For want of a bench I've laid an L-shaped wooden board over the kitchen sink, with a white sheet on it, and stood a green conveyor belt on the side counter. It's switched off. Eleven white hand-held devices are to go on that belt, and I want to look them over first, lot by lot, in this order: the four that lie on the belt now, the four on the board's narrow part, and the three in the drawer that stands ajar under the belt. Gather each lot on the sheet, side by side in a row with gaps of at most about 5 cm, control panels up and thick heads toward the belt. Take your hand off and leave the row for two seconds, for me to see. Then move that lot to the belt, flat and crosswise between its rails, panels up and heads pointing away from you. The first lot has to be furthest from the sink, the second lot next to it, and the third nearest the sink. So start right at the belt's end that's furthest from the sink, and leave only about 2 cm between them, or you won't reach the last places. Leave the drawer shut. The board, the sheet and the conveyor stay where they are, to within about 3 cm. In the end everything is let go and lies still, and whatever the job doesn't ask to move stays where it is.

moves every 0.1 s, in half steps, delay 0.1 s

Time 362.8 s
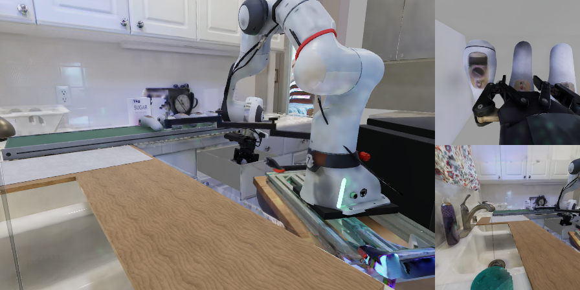C513 R529600538486598489442501582076e542445472

R501502507500500500460
R502504505500500500460
R503504504500500500460
R504504502500500500460
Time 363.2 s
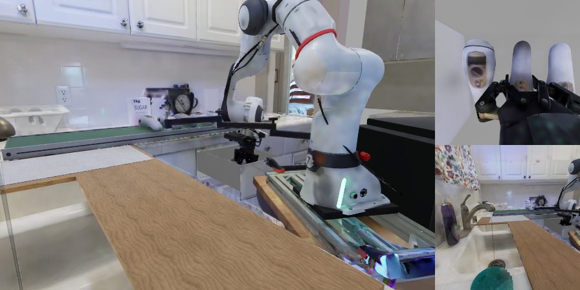C513 R529600538486598490442500582061e542445473

R502504501500500500460
R504504502500500500460
R504504502500500500460
R504504502
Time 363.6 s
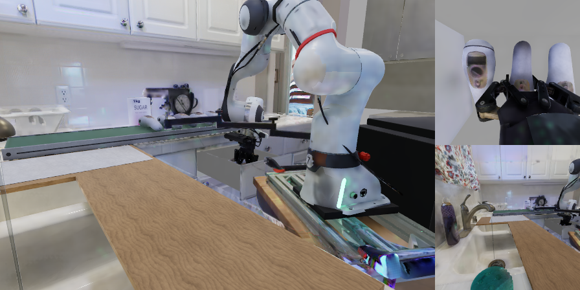C513 R529600539485598490443500582061e542445473

R504504500
R504504500
R504504500
R504490500
R506476501
R509428505
R514380508
R512334507
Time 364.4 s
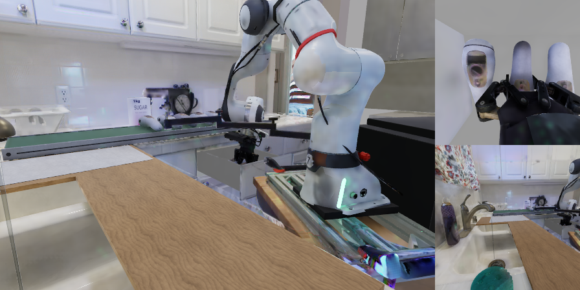C513 R530599540485598490442500582060e543443472

R506352494
R500340479
R496338466494502499490
R494326460495502497490
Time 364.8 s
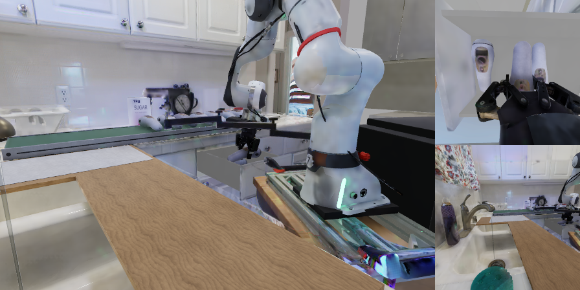C513 R531580545485599492441498581060e547434465

R494362460495504497490
R492356461494504499490
R493350459494504499490
R493336462494504499490
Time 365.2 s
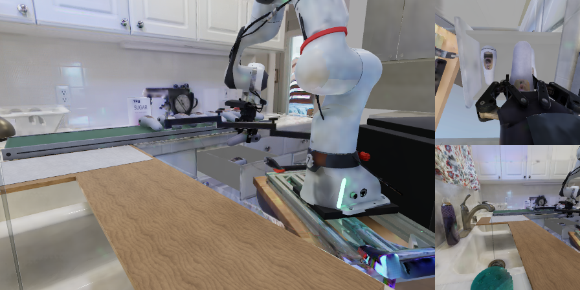C513 R530562545485599492441498581060e550425456

R490320465496504500490
R491358467496504500490
R490356469496504500490
R491354470495504497490
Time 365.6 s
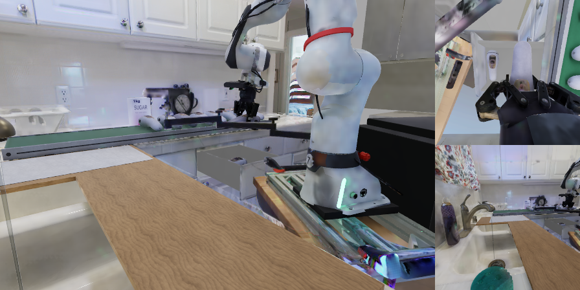C513 R528541545485599492441498581060e556418447

R490340472495504497490
R488326475495504497490
R491366475496504498490
R498412474495506497490
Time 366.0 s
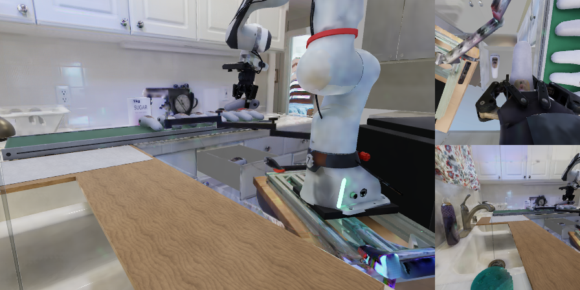C513 R526518544485598492441498580060e561414439

R503458474495506497490
R506486473493504496490
R505492475493504496490
R504492477494504494490
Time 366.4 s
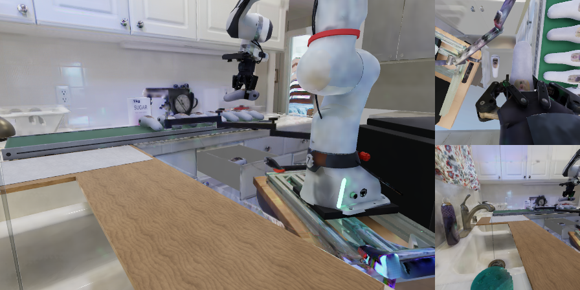C513 R526514544484598492441498581060e562413437

R503492481496504495490
R501490487
R500488491
R500488496
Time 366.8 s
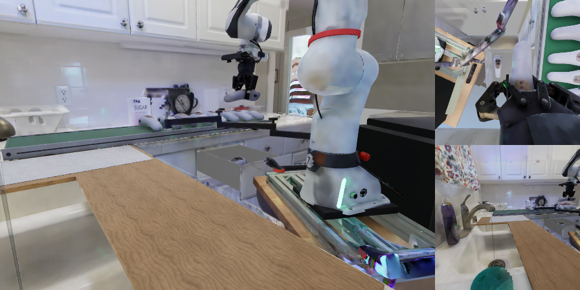C513 R526514541487599489443501582060e562413437

R501492498
hold
hold
R500504500
